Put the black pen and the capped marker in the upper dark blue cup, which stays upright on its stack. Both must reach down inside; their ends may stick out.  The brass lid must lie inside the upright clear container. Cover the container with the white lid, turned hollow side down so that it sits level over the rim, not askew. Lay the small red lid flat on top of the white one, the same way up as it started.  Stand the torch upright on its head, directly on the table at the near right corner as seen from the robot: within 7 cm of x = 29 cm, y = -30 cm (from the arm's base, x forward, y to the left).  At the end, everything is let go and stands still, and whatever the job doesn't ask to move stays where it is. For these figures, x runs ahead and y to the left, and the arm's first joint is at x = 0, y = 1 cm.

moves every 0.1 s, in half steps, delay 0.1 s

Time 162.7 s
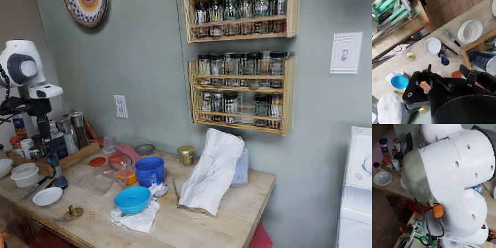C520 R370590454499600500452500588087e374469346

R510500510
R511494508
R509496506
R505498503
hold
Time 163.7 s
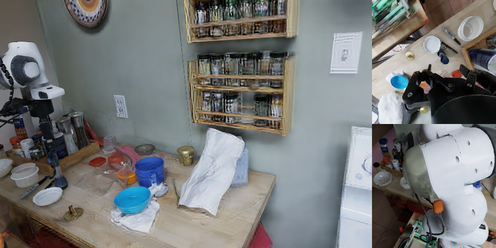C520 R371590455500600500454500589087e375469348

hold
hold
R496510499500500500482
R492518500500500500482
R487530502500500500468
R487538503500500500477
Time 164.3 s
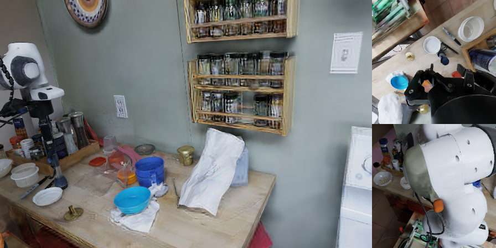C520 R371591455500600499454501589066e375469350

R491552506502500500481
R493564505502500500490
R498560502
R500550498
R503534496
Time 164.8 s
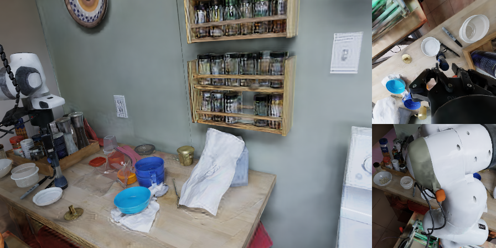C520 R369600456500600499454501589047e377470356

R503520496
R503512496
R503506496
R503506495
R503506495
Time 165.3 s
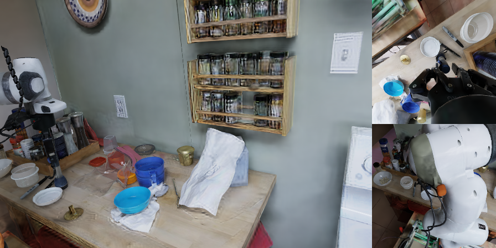C520 R369602456499600498454501589047e378470358

R503504495502500498468
R503504495502500498468
R503502495502500498471
R501500496502500498480
R501498496500500498488
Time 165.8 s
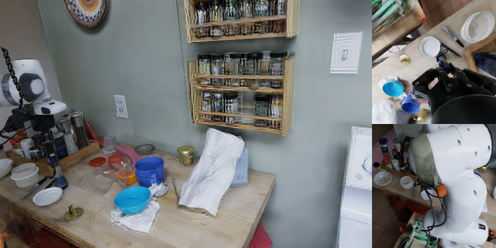C520 R369603456500600500454500589028e378470358

R501498496500500498488
R503498496500500500488
R503498496
hold
hold
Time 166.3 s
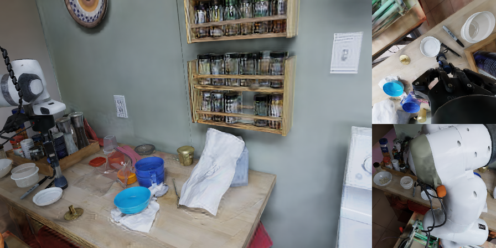C520 R369603455500600500454500589028e377470357

R503468507
R505436515
R531410500
R553390482498502502490
R584404448497504504490
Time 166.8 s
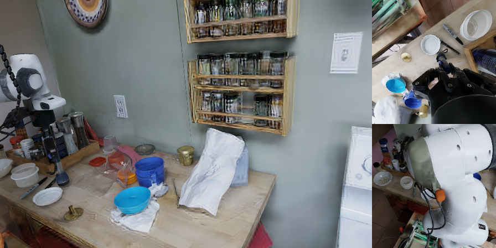C520 R373595456502600501455501589028e376470351

R605424417499504506490
R618450393499504506490
R623466378499504506490
R622476374501504506490
R619480375501504506490
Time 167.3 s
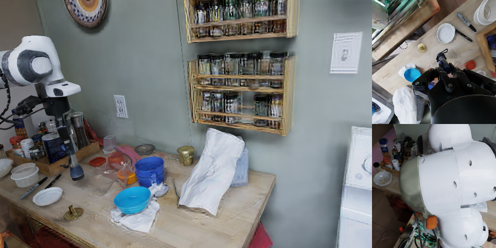C520 R397586439503600499461502592028e371470335

R619484379501504506490
R620486382501504506490
R624488382501502504490
R626490383502502502490
R628490383500502502490
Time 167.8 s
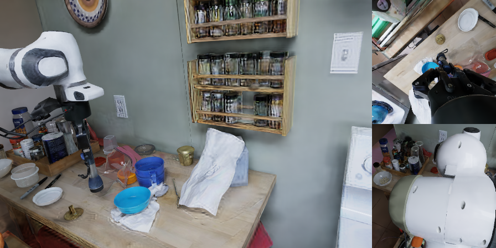C520 R422586418501600500467500594028e366473323

R628490383500502502490
R630490386499502504490
R630492386499502504490
R631494388499502504490
R635496389499502504490
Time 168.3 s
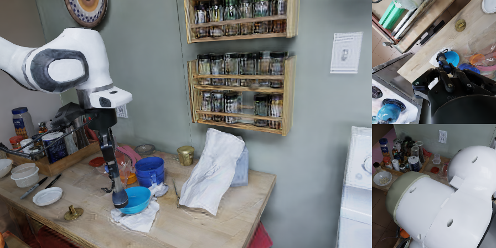C520 R446586396501600501473500596028e364474321

R642500394498502502490
R652506396498502502490
R658514398498502502490
R660522394497502504490
R648530406495502503490
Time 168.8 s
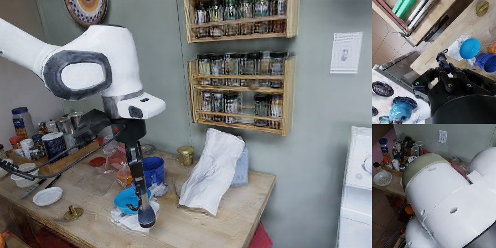C520 R466587377501600502477498597028e368472325

R631536417493500503490
R599542443493498503490
R573544464494496501490
R551546482
R538546492
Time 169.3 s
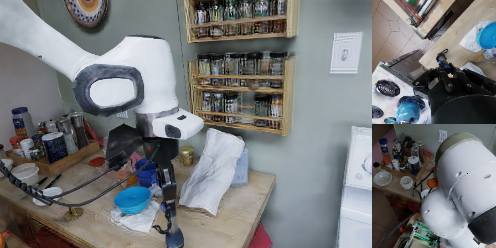C520 R482595364501600500480500598028e383469334

R529544496
R525544497
R520532500
R518520502
R516510503
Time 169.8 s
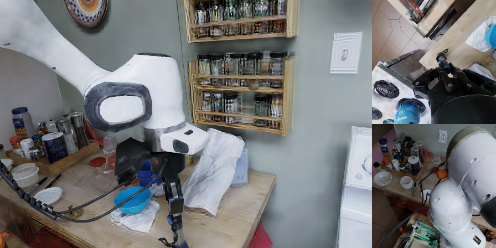C520 R484601363501600498479502598028e389469338

R516504503
R515500505
R515500505
R514500503
R514500503
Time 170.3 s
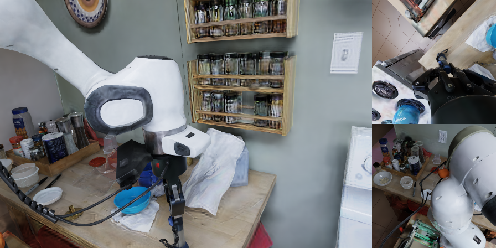C520 R485602364501600500478500598028e390469338

R512500502
R508500502
hold
hold
hold
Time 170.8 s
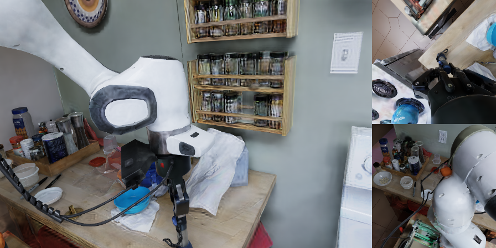C520 R486602364501600500478501597028e391469339

hold
R496498499
R496498499
R496498499
R496498499
R496498499
R496498499
R496498499500502500528
R496498499500502500528
R496498499500502500527
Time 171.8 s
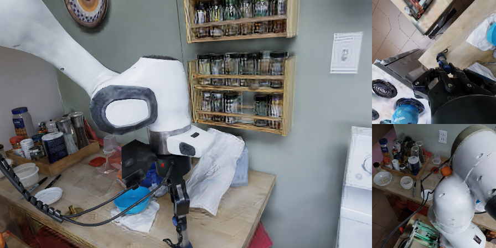C520 R486602364501600500478501597036e391469339

R496500499500502502519
R496468499500502502511
R494436499
R479412512500496500500
R467398524500492500500
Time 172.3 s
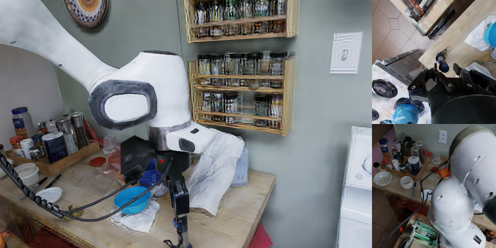C520 R486597365499600501477499597055e387469337

R426432552498480498500
R393472574496472497500
R365508591495466497500
R349530598495462497500
R345534597495460497500
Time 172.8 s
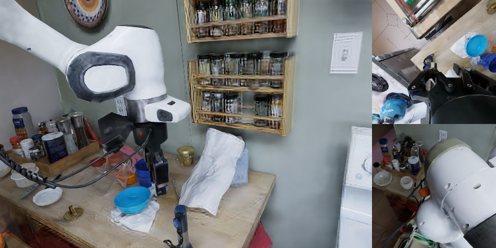C520 R469589379498600502461497592055e375471329

R352532596495460495500
R356530597497462493495
R359530602499462494495
R358532606503464495495
R359534608503464496500
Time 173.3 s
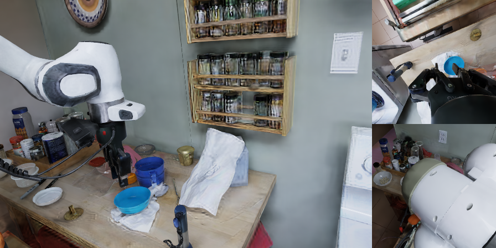C520 R441595398498600499438500578050e370472323

R359534608503464496500
R361534608503464496500
R361536610503464496500
R363540611500462498500
R363544613500462500500
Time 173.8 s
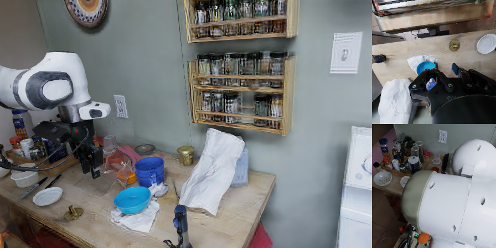C520 R414599417500600500420500560049e373472325

R362544617500462500500
R363542623498464500495
R360544626498464502495
R357546628498464502500
R355548630497464504500
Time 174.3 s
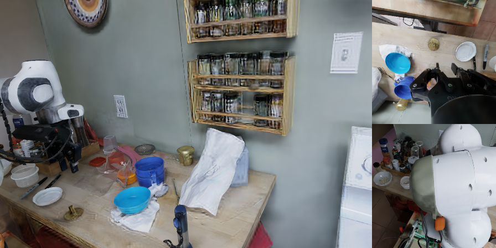C520 R389603436501600501407501537044e378470340

R353550629497464504500
R351552631498462502500
R358558626498464502500
R365564621498464500500
R404576591498476500500
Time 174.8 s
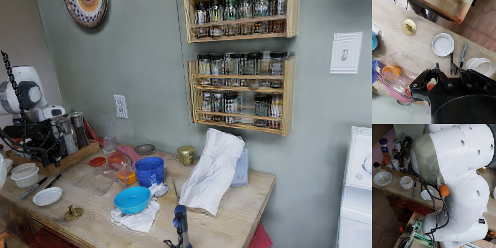C520 R363608455500600501401500513044e379471361

R441584561498486500500
R470572537498494502500
R485550523
R492530519
R495516515
